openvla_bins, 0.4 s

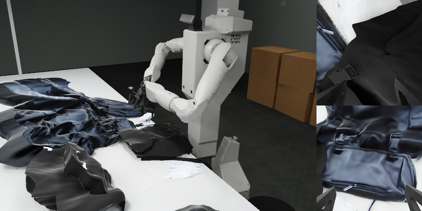R -194 -3 2167, -59 80 -9, -54 -30 79, 89. L -74 66 2037, 0 87 49, 98 10 -18, 64. Camera 927, 0 -94 -34

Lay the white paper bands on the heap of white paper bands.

125 105 191 121 144 143 255 90 130 194 142 94 112 186
